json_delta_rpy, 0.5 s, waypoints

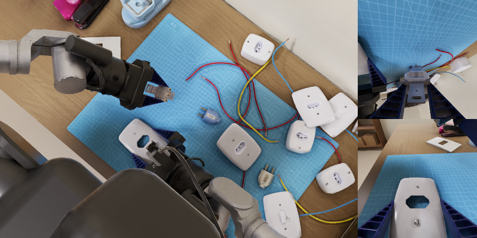R 196 139 20, 0 89 -45, 100 0 0, 84. L 320 177 89, 38 -53 -76, 92 33 23, 37. Camera 152 -17 1127, 14 11 -98, 64 -77 0

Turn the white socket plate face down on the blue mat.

{"right": {"position": {"x": 1.3, "y": -0.4, "z": -10.5}, "rotation": {"roll": -0.1, "pitch": -0.2, "yaw": -0.2}, "grip": 0.66}, "left": {"position": {"x": 4.9, "y": -1.7, "z": -32.9}, "rotation": {"roll": 0.8, "pitch": 14.1, "yaw": -1.7}, "grip": 0.20}}
